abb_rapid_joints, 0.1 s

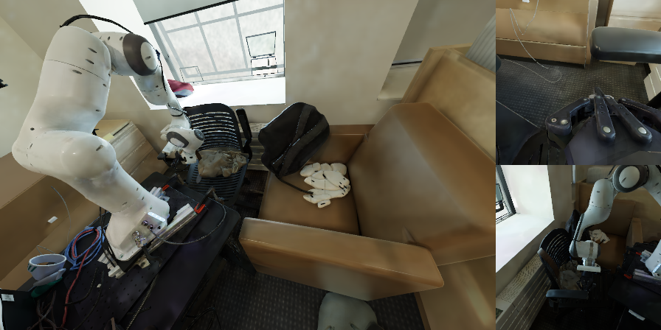R joints 14 52 14 -124 79 136 8, 293 351 -100, -39 71 -59, 89 46 -3, 0. Camera 15 -549 543, 52 48 -71, 52 -84 -18
MoveAbsJ [14.4,52.4,13.7,-124.0,78.9,136.3,8.4], vmax, fine, tool0;
g_MoveTo 0.0;

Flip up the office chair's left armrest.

MoveAbsJ [15.5,51.7,16.4,-123.8,83.0,138.0,7.7], vmax, fine, tool0;
g_MoveTo 0.3;
